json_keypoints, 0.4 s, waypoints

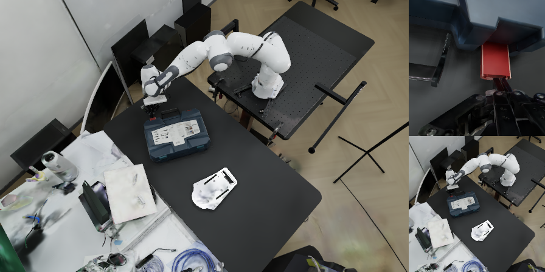R 608 -439 48, 35 24 -91, 89 -38 24, 0. Camera 1028 431 1520, -33 -31 -89, -68 73 0
{"arm": {"points": [566.9, -467.6, 157.1, 599.6, -435.4, 45.8, 617.4, -443.0, 50.6]}}

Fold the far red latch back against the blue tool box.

{"arm": {"points": [567.0, -452.5, 172.1, 597.8, -421.4, 59.9, 615.7, -429.0, 64.5]}}
